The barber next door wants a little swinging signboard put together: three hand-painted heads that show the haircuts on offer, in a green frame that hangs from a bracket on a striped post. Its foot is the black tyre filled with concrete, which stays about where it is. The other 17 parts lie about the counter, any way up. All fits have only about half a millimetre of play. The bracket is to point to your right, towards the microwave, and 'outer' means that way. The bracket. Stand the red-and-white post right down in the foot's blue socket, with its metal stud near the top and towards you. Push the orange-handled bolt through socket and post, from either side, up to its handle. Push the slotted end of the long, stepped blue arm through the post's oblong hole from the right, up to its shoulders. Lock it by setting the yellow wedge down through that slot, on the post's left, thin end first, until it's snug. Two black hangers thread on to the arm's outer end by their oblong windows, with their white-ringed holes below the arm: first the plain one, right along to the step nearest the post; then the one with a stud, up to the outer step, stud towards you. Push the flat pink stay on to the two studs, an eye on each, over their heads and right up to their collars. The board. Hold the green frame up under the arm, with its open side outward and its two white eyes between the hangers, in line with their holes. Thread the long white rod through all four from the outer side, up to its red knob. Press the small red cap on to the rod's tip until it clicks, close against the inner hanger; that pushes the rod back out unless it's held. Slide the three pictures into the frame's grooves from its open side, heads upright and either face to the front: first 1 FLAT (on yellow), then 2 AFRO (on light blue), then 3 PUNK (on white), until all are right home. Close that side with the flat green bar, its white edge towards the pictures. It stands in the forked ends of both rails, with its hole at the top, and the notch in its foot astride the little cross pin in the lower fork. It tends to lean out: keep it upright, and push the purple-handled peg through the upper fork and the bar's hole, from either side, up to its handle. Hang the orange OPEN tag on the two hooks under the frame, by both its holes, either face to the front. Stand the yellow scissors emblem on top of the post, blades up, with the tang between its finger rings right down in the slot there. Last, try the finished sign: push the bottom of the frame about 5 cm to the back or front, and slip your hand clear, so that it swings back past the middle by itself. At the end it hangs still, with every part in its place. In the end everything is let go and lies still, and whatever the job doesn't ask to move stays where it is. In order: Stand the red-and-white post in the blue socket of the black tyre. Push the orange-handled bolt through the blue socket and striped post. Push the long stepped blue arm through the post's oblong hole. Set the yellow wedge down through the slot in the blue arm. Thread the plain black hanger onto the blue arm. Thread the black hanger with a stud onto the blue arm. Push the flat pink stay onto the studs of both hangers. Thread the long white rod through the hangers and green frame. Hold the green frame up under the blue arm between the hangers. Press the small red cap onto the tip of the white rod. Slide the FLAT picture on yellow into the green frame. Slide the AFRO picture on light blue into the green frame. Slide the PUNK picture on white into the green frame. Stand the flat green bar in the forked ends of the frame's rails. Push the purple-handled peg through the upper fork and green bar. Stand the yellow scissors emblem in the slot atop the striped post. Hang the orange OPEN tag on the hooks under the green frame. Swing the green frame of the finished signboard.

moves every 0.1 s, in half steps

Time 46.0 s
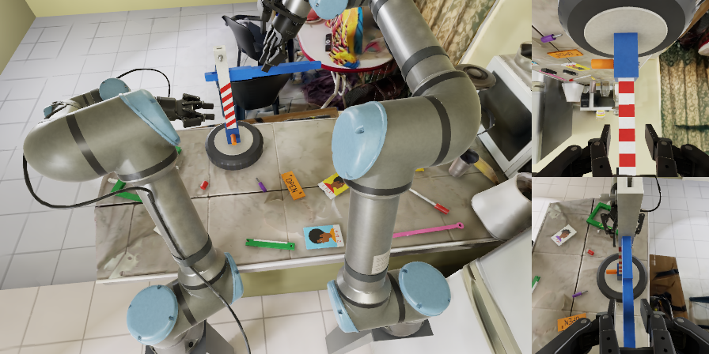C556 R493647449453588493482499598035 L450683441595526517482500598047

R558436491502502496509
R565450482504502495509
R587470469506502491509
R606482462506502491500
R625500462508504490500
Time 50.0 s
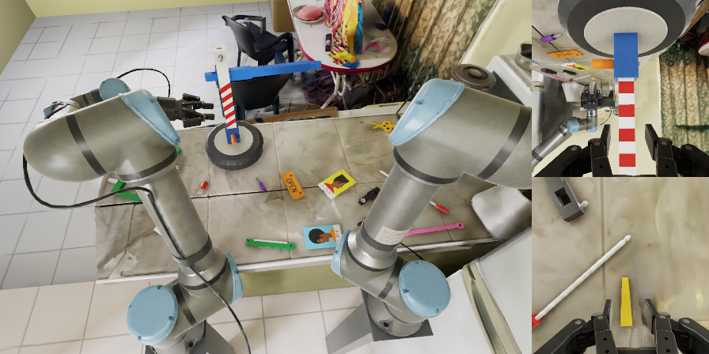C556 R622724416500600500489500599044 L450683441595526517482500598047

R504562499500496500500
R503558498
R502552499
R499532498500500500460
R499516498500500500460
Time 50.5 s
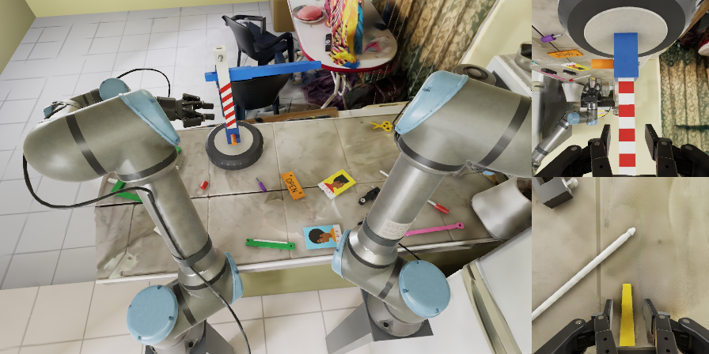C556 R623735416500600500488500599036 L450683441595526517482500598047

R498504497500500500460
R499504498498500501472
R499502498498500501486
R499502498498500501486
R499502498500500500486
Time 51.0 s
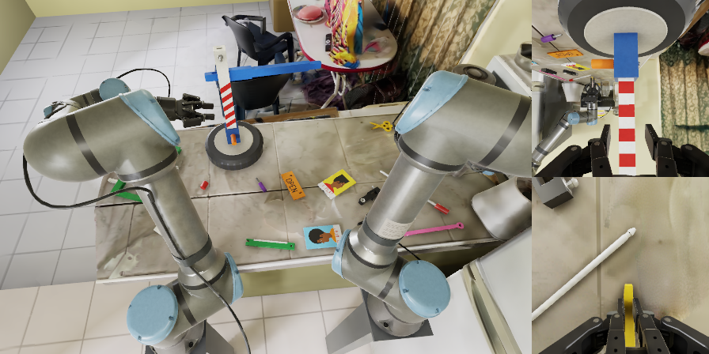C556 R623736416500600500488500599014 L450683441595526517482500598047

hold
hold
hold
hold
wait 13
R499480498 L482484495499500503481
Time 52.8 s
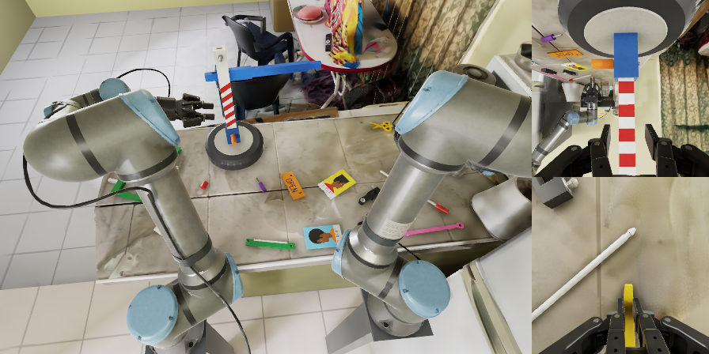C556 R623735415500600500488500599014 L450683441595526517482500598047

R499458498 L465468487497500507481
R493434500502498499490 L443440478494498513481
R488428503503496498490 L434424471492498517500
R464432504510490493490 L435402466491498523500
R447440506515486490490 L444394465489498524500
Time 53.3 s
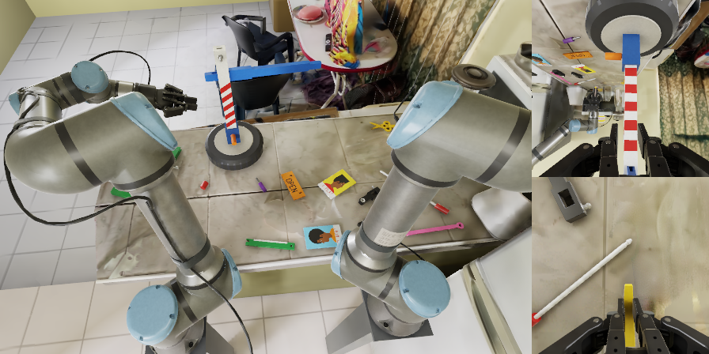C556 R619722416502600503484497599014 L438667435591538516481503598028

R415442505523478485490 L467388464488498525500
R397436507527472483490 L484392468488496525500
R380430506531468482490 L511390469488498525500
R378428507533468481490 L531390470490498525500
R377426506535468480490 L559388474490498525500
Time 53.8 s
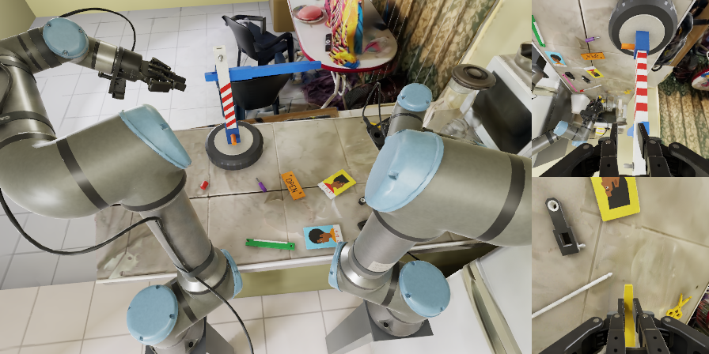C556 R595707417512595528461479590014 L438642428581557513478509597028

R377426506534468478490 L576392474490498525500
R376426507532466479490 L593398478489498524500
R376426507532466479490 L600406481490498521500
R376426507532466479490 L600418485492498517500
R375426505533468481490 L597428487494498516500
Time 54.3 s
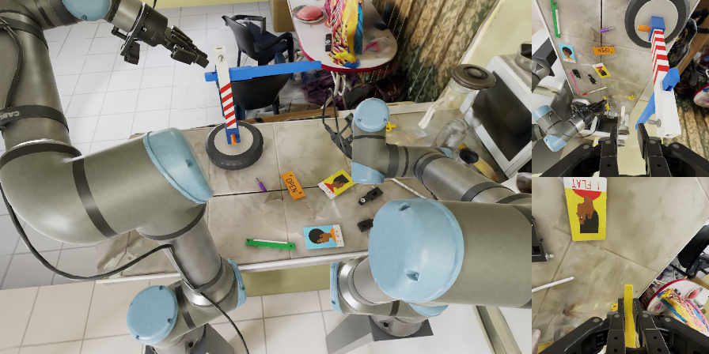C556 R570692419516584552438468571014 L456622424571570510475512596028

R375426505533468481490 L580446491494500513500
R376426504533468481490 L567456492495500510500
R375428505532468479490 L534478497
R376428507532468479490 L514492500
R374426508532466479490 L501502502
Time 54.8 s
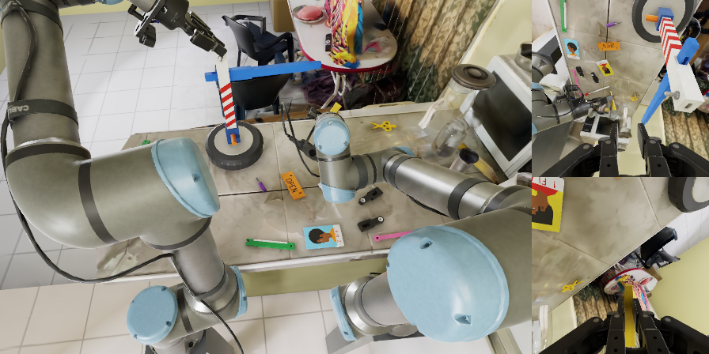C556 R538673420511562577416465540014 L469614422566575508473513595028

R375424505532466479490
R373426506532466479490
R375426505533468481490
R375426505533468481490
R373426504533468481490
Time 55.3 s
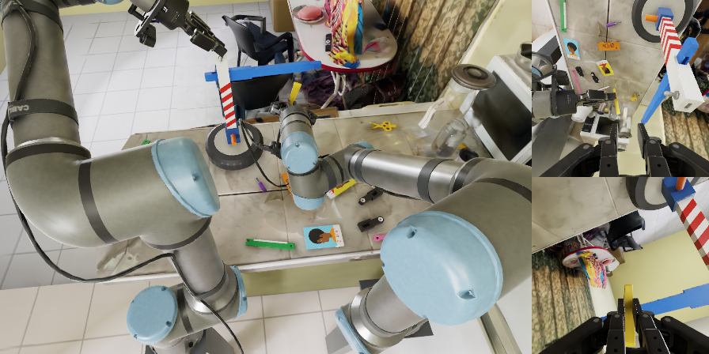C556 R510656422497539592404473508014 L469614423566575508474513596028

R373426504534468478490
R373426504534468478490
R382432503530470480490
R392440503527472483490
R415452501520478487490
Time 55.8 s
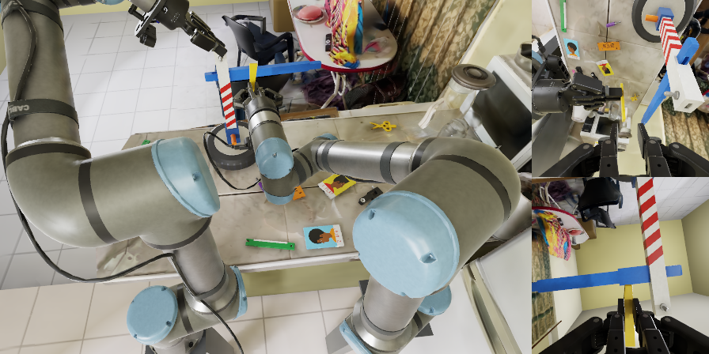C556 R484640422479518596402490480014 L469614423566575508474513595028

R432460501517482489490
R462480501508490495490
R483492499503494498490
R496500498
hold
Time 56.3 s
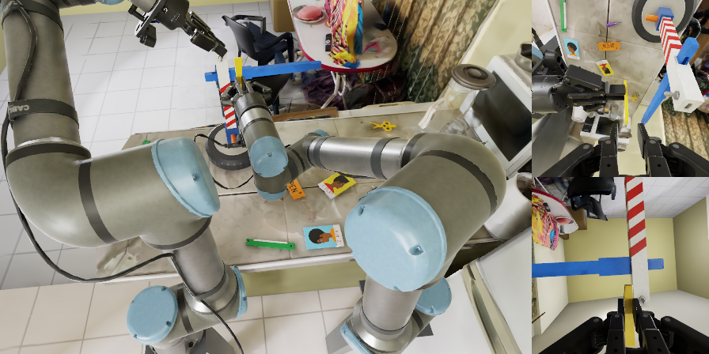C556 R477637423473514595404494474014 L469614423566575508474513595028

hold
hold
L511514502502498499500
L524528504
L531534504501498497500
L530528502
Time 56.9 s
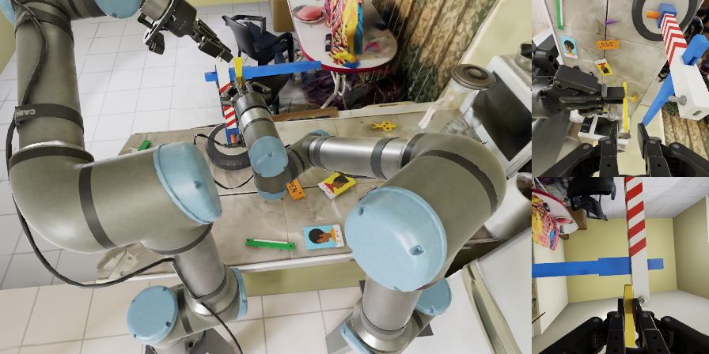C556 R477636422473514595404494474014 L472618423567574509473513595028

L527526501
L527524501
L517512501502500499472
L509502499502500499472
L501496497502500499473
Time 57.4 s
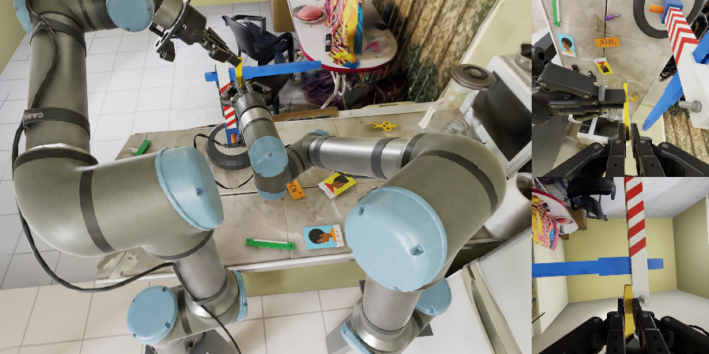C556 R477636422473514595404494474014 L477623424567573509473514595010

L499496498500500500490
L499496498500500500494
L499496498500500500494
L500498500500500500494
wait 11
R500504500
hold
hold
hold
R500504500
R500504500
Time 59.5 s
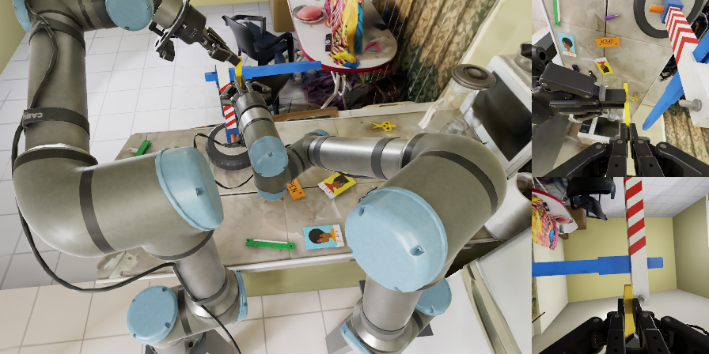C556 R477636422473514595404494473014 L477623424567573509473514595006

R500504500500502500518
R500504500500502500518
R500504500500500500518
R500502500500498500510
hold
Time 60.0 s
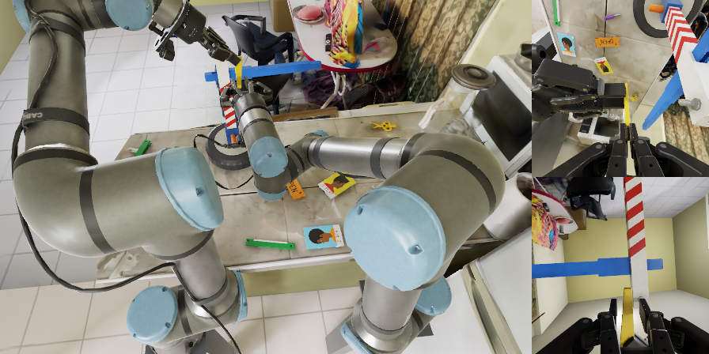C556 R477637422473514595404494473032 L477623424567573509473513595006

hold
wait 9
R504496481
R511494462
R517490434
R520490425
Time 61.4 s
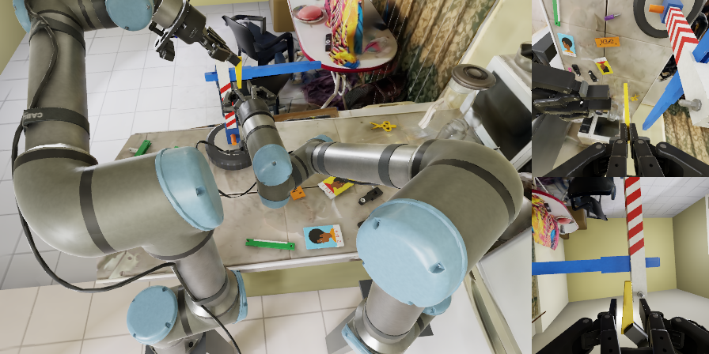C556 R479635415473514595404494474032 L477623424567573509473514595006

R518490429 L474498505502500499494
R515492445 L450496511504502499494
R508498471 L417490523506504498494
R501500487 L406486528508506497494
L397486536508506497494
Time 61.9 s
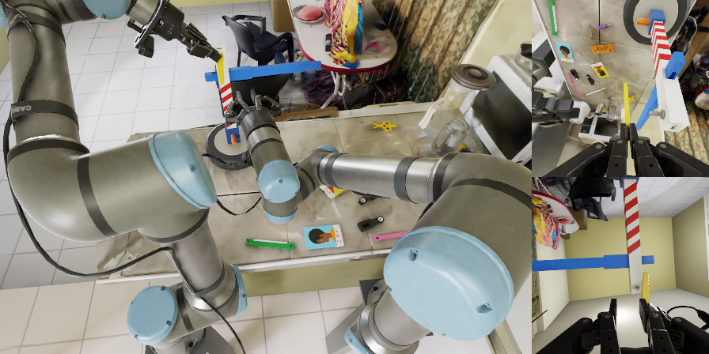C556 R482634406473514595404494474032 L464622427568572509475511596006

L404486539509506496494
L425486542509506496494
L443486541511506495494
L477488541512506497494
L493488540512506497494
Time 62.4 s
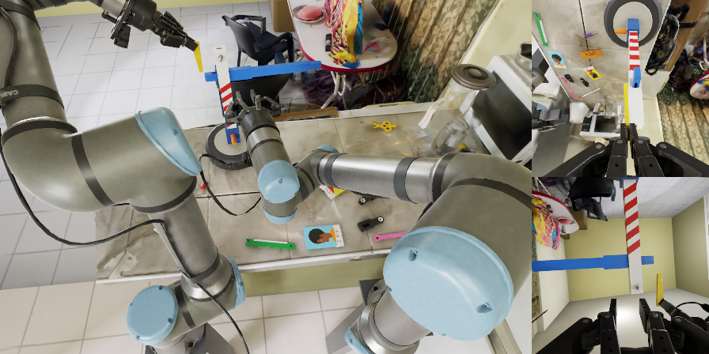C556 R482634406473514595404494474032 L448619436571569511480505598006

L518496536508504497494
L531502533508504497494
L537514521
L536520512
L524516504
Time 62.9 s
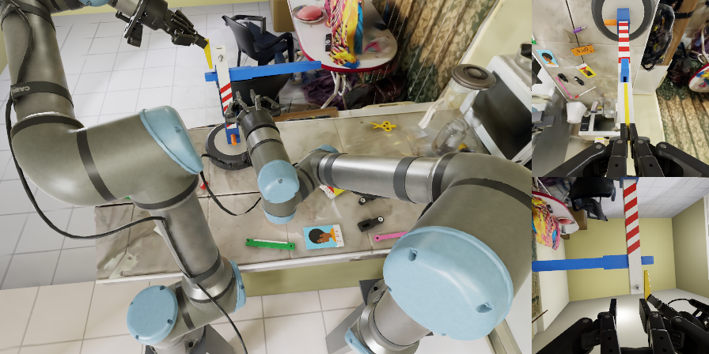C556 R482634406473514595404494474032 L455622442572568512483500598006

L513500501
L502494499
L502494499
L502496499
L502496499
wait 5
L500504500
L500508500
L500512500
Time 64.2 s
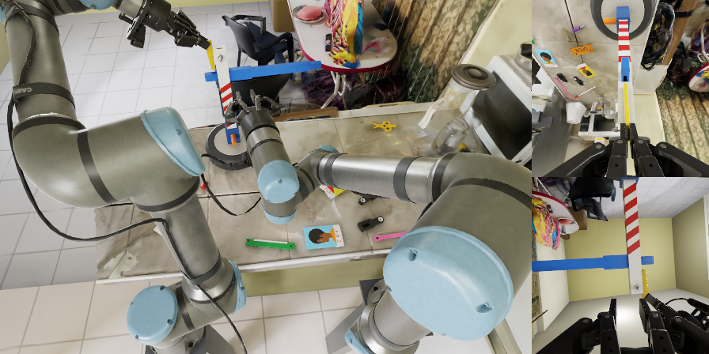C556 R482634406473514595404494474032 L456623442572568513483500598006

L500510500
L500508500
L500506500
L500506500
L500506500
